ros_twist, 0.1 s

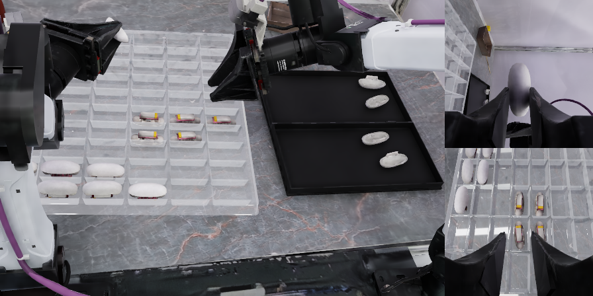R 311 43 152, 1 93 -38, 100 -1 1, 31. L 397 212 184, 91 -42 -1, 2 2 100, 22. Camera -266 190 713, 61 -20 -77, -12 -98 16

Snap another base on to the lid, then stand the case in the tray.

right_twist: {linear: {x: 0.009, y: 0.071, z: -0.070}, angular: {x: -0.68, y: -0.03, z: -0.03}}
right_gripper: {position: 0.019}
left_twist: {linear: {x: -0.002, y: -0.010, z: 0.003}, angular: {x: 0.00, y: 0.00, z: 0.00}}
left_gripper: {position: 0.000}
